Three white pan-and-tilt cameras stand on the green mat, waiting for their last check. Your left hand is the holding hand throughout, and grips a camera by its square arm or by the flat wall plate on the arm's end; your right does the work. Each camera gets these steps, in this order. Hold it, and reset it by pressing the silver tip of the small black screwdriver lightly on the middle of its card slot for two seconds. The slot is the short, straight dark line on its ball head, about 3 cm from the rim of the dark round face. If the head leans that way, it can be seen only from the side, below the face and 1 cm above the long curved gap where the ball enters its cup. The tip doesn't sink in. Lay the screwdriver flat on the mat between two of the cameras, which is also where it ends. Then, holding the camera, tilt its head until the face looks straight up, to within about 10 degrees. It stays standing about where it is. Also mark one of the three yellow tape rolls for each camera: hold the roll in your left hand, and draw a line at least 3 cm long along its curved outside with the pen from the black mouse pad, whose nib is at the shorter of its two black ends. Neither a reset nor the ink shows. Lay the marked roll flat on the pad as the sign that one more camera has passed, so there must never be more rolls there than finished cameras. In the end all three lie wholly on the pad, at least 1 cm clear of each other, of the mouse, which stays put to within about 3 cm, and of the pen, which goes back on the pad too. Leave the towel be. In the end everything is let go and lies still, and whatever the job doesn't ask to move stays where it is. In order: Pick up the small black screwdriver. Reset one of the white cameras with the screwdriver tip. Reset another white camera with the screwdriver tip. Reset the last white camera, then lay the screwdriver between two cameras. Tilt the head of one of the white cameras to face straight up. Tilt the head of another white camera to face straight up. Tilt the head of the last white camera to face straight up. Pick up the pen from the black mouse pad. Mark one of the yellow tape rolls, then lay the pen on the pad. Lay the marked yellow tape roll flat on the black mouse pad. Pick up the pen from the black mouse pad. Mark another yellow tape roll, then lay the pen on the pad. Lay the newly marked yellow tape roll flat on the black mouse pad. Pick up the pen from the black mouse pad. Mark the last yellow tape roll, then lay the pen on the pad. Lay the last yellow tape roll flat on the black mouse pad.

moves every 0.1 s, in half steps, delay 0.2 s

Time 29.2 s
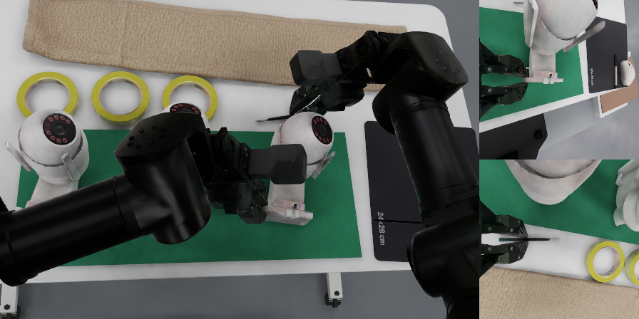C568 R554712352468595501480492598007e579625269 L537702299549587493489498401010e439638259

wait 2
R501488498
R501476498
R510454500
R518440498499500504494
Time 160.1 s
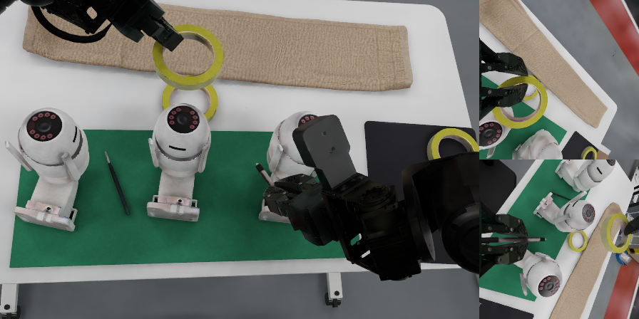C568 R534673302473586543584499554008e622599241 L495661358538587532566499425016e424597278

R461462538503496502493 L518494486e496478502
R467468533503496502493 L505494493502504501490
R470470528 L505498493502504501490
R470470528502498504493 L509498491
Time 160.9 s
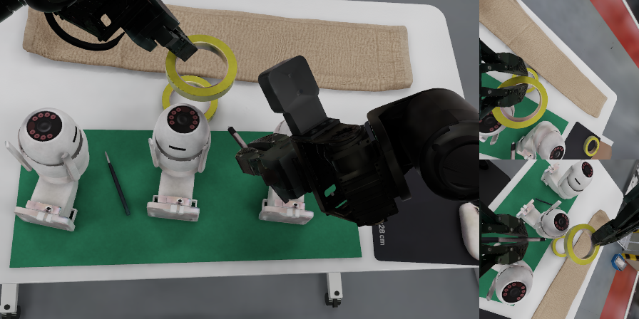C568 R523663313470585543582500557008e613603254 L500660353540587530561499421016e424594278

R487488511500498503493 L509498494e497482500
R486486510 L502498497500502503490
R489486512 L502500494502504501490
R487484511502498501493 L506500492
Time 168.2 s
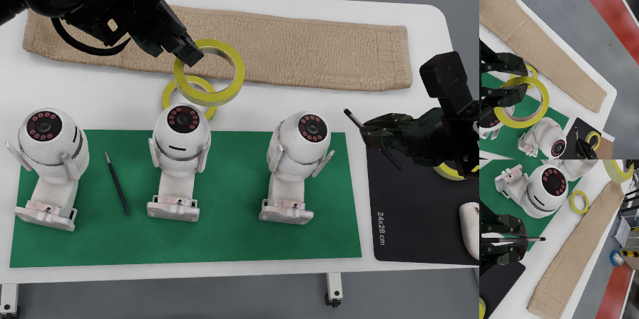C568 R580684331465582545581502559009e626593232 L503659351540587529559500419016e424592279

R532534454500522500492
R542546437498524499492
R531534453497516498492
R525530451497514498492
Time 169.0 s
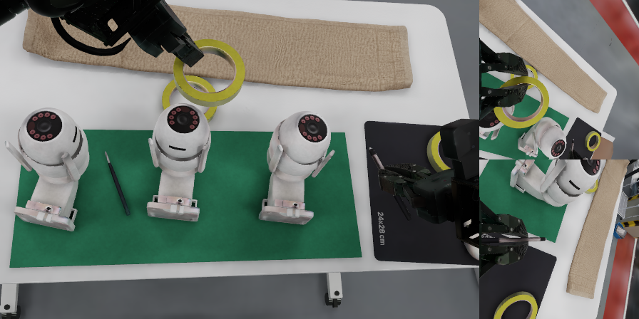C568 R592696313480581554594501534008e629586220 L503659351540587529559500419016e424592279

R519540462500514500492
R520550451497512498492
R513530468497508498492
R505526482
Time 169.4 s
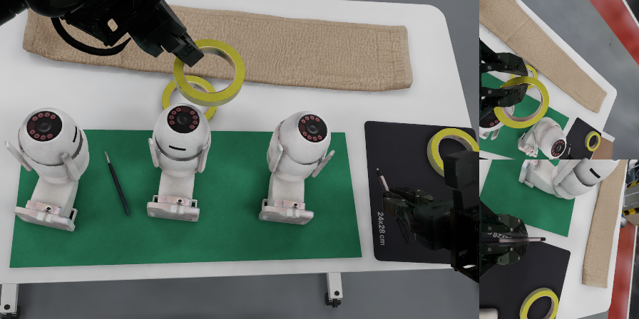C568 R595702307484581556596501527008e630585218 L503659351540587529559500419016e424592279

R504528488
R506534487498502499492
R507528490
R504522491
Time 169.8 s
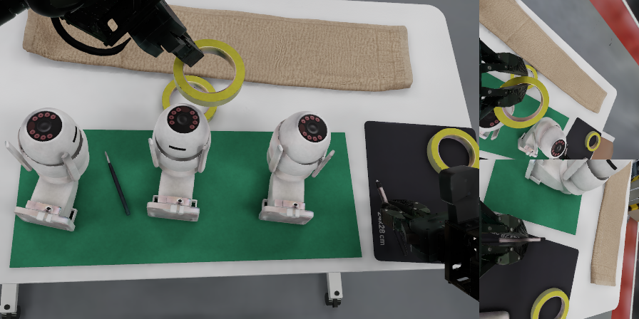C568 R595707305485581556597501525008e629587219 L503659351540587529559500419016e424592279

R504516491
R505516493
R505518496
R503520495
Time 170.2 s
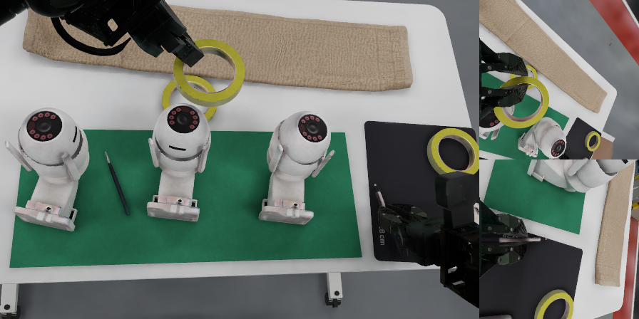C568 R595709305485581556597501524008e629589220 L503659351540587529559500419016e424592279

R502518494
R502512494
R503506495
R505504496
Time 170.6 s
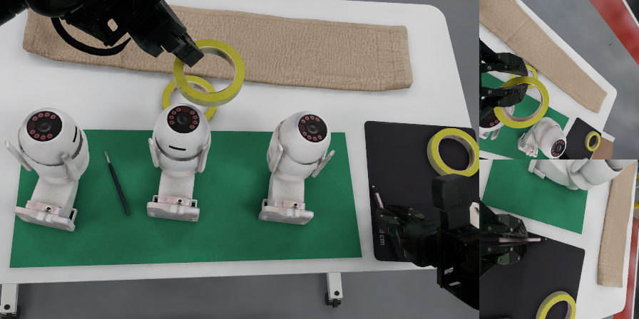C568 R595712305485582556597501524008e629590220 L503659351540587529559500419016e424592279

R505504496
R505504496
R502504497
R502502497
R502502497
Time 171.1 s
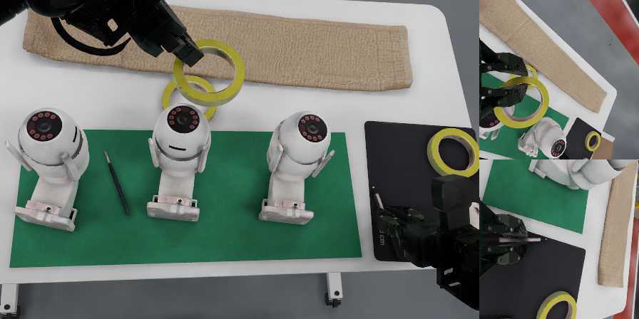C568 R596712305486582556597500524008e629590220 L503659351540587529559500419016e424592279

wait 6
R501502498500502500514
R501502498500502500511
R501502498500500500508
R495502497
R495502497
R495502497
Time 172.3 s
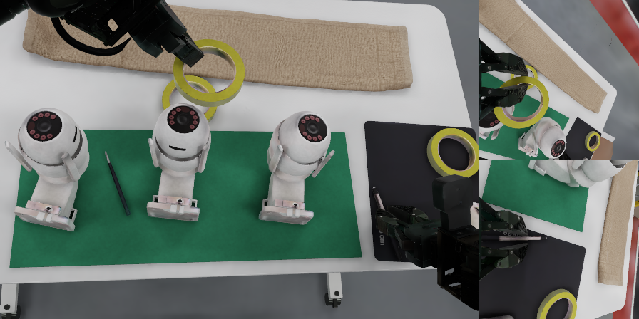C568 R597712305487581556597500524017e629590220 L503659351540587529559500419016e424592279

R495502497
R495502497
R497502498
R497498498
R494494498
R496474499
R497454505
R492424526
R482410539
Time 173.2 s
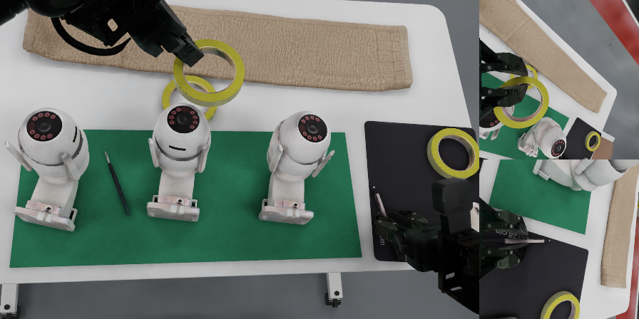C568 R596709302486583554597501524017e629588219 L503659351540587529559500419016e424592279

R467400557506500499517
R457402568506500499517
R442398582509500501513
R438400584508500503505
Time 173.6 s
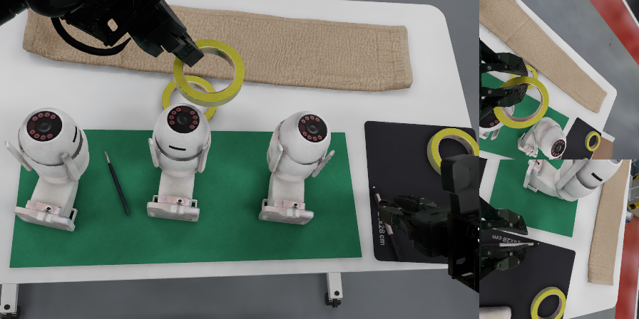C568 R590694308487584553597500524029e630583218 L503659351540587529559500419016e424592279

R433400585506498502500
R434400586507498500500
R434398586509498501500
R436400584508500503500
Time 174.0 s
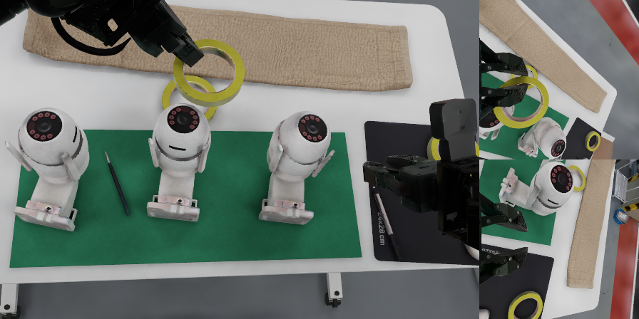C568 R578678321487584553597500524034e628587225 L503659351540587529559500419016e424592279

R429406577506494502500
R420414568504488501500
R421432549504484501500
R423448536503480502500e465528563
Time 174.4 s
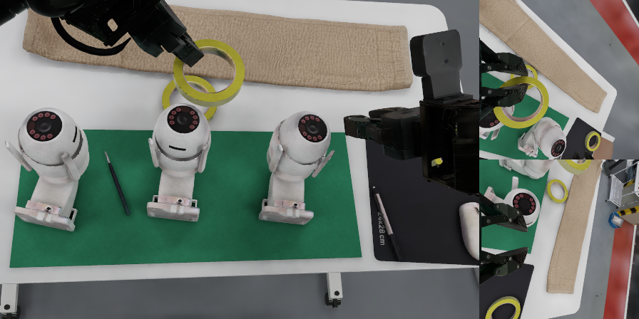C568 R565663332485584552596499528034e624593238 L503659351540587529559500419016e424592279

R433460526500480500500e466526559
R427466524500478500500
R425466520500476500500
R425466520500476500500
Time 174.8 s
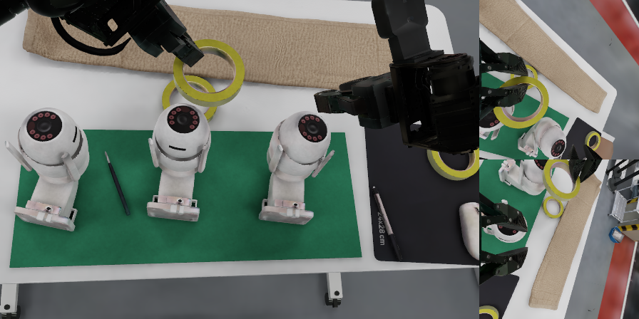C568 R551657336478585548590499543034e617597251 L503659351540587529559500419016e424592279

R425472523500478500500
R424474527500482500500
R424476527500484500500
R426480536500488500500
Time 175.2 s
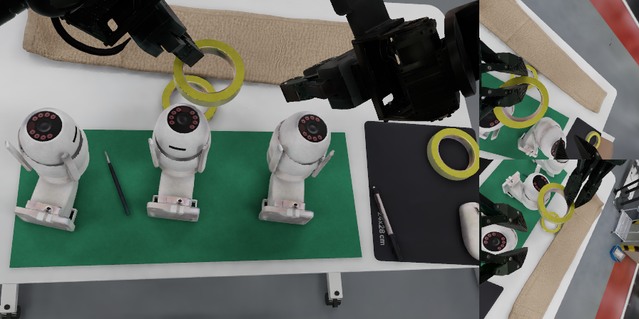C568 R537654338472586541582500557034e608598262 L503659351540587529559500419016e424592279

R428486540502492501500
R433490539502494501500e451476541
R447500533e462476532
R464502533503498500500
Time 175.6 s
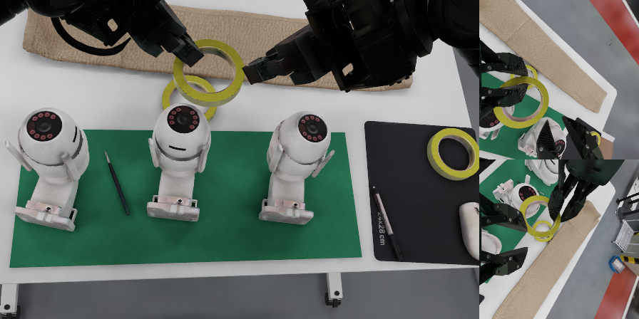C568 R522653344468587537578501563034e598597272 L503659351540587529559500419016e424592279

R470506525
R478500521
R487504515
R492506514
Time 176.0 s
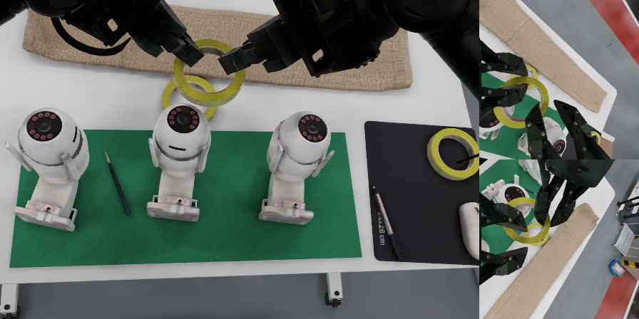C568 R517655348468587537577501564034e592595276 L503659351540587529559500419016e424592279

R493510510e502492501
R494508508e502488501
R499504509
R497502510
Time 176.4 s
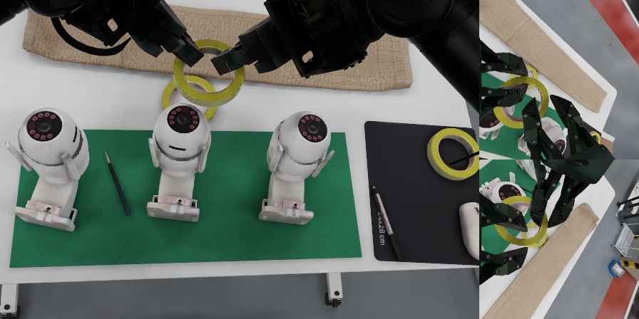C568 R515659349468587537577501564034e591595276 L503659351540587529559500419016e424592279

R497504508
R498502506
R498496506502500501466
R497492508502500501466
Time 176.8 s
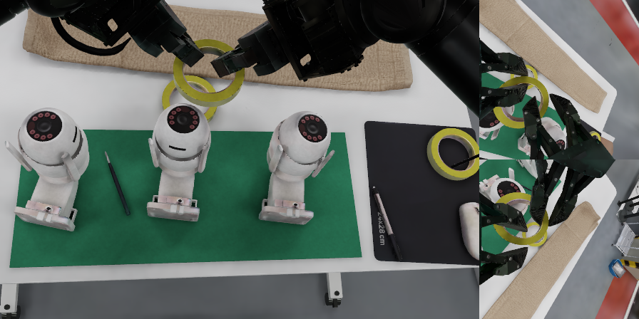C568 R516661349468587537577500564034e591595276 L503659351540587529559500419016e424592278

R499492509502500501476
R494490505500500503484
R495490504502500501484
R495492504502500501484
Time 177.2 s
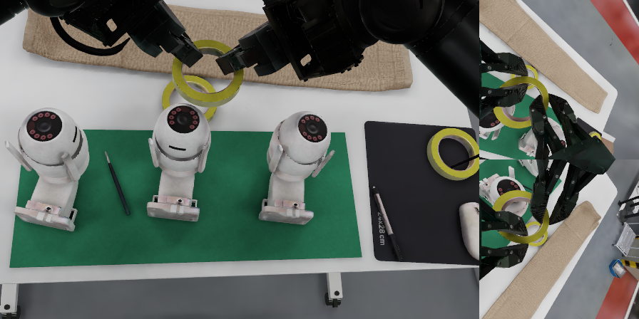C568 R516661350469587537577500564016e591595276 L502659351540587529559500419016e424592278

R493492503
R493494503
R494494501
R494494501
R494496501
R494496501
R496496499
R496496499
R496496499 L501502498499500502519
R496496499 L501502498499500502519
L502504497500500500516
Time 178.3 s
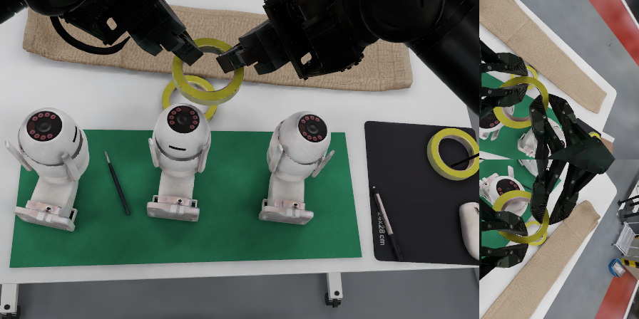C568 R516660350469587538577500564016e591595276 L502659352540587529559500419017e424592278

R510506503 L497504498500500500507
R510506503
R510506503
R508506503
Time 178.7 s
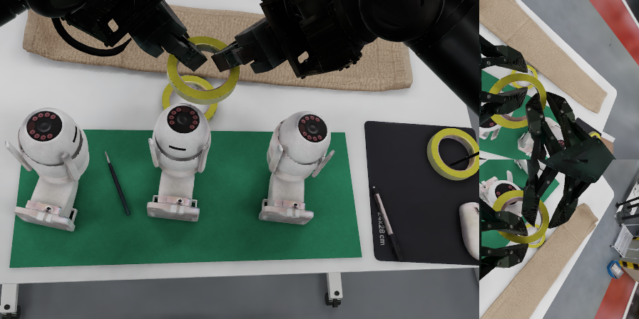C568 R514659350467587538576501564016e591595276 L503659351540587529559500419033e424592279

R504504501
R501504498
hold
L498488499
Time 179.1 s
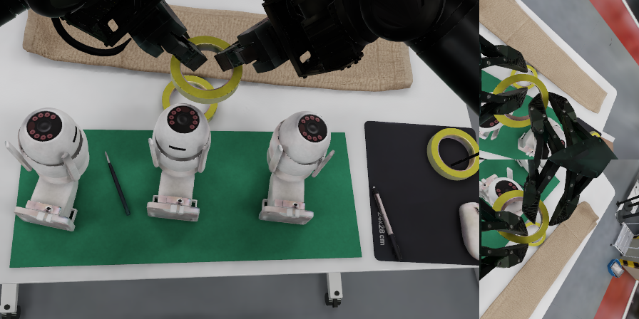C568 R515660350468587538577500564016e591595276 L503659351540587529559500419033e424592279

L497474498
R505500496 L497466500
R509498494 L495468504
R532498483498498503490 L494490505
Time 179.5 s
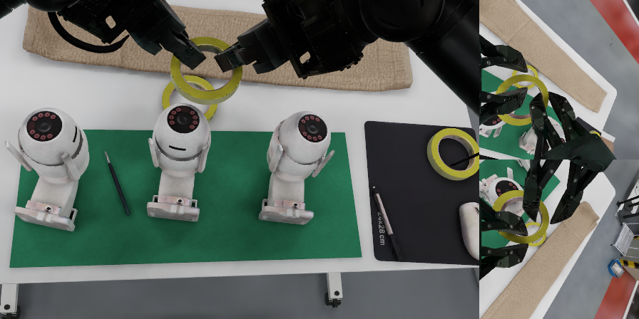C568 R516660350468587538577500564016e593595276 L502656351540587529559500419033e423591279

R551496473 L495508507500498497500
R570494474499498502490 L497518505
R566492469 L495518504e494498498
R570490471499498502490 L498514503e496494499
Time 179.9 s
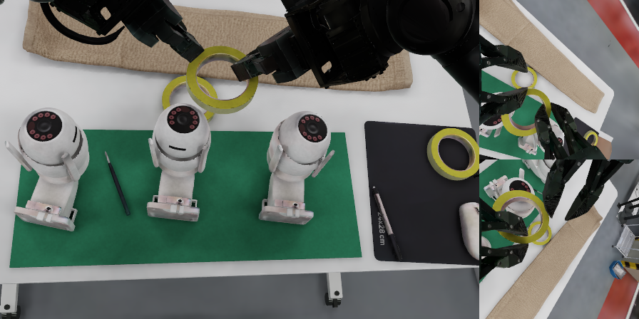C568 R524660345466587535575503566016e599595271 L501656352540587529560499420033e423590278

R543494481 L495508504
R543492484 L498514503500498500500
R551490473 L498520506
R571488472 L495526507501498498500
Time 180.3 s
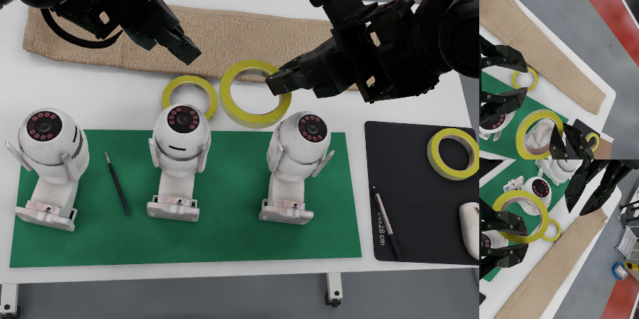C568 R534659339464587534574505567016e608593263 L501658353541586530560499420033e422590278

R547492482 L498518503
R547492482 L496522502
R554490472 L498526506501498498500
R571486472 L497534505
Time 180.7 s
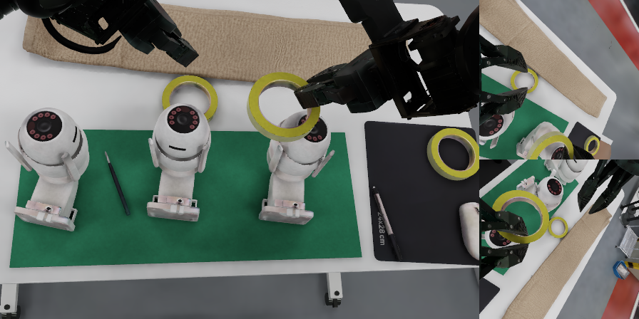C568 R545658334464587533574505567016e615591255 L500661354541586531561500420033e422592278

R547490482 L495526504
R547490482 L498524503
R553490474 L498526506501498498500
R571488472 L497532505
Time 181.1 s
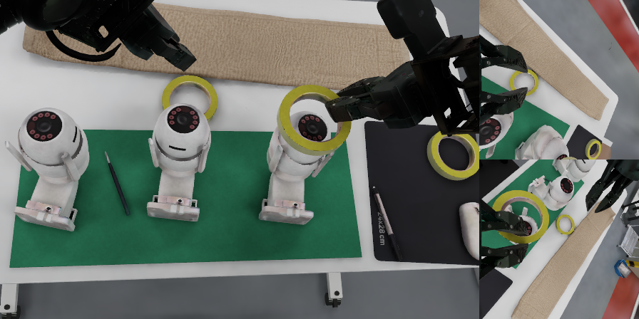C568 R556656329464587534574505567016e621588246 L499666356541586532562500421033e422595278

R547490482 L496524502500496500500
R547492482501504498490 L497524505
R555492475 L498526506500496497500
R571492472 L498532506
